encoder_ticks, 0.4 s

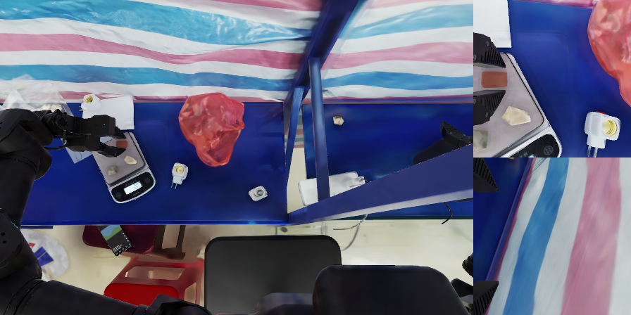R joints 2 -22 -34 -119 10 56 68, 484 -440 158, 75 32 -58, 38 -92 -2, 108. L joints 75 105 47 -65 24 -21 -57, 427 505 65, 13 -26 -96, -99 0 -14, 30. Camera 172 155 951, 23 0 -97, 0 -100 0
2075,1794,1656,690,2156,2686,2821,108,2906,3245,2580,1303,2320,1809,1395,30

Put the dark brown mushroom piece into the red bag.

2075,1794,1656,690,2156,2686,2821,108,2872,3223,2587,1273,2306,1834,1365,30
